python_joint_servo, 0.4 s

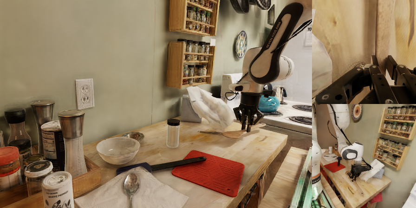R joints -7 -8 -15 -171 -9 164 -93, 298 -111 45, -1 -2 -100, -98 19 0, 20. Camera 51 752 336, 66 -71 -23, -73 -69 3
arm.servo_j([-0.123, -0.138, -0.256, -2.978, -0.156, 2.866, -1.628])
arm.gripper.move(0.020)

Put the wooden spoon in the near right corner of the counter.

arm.servo_j([-0.099, -0.044, -0.276, -2.977, -0.107, 2.959, -1.695])
arm.gripper.move(0.000)
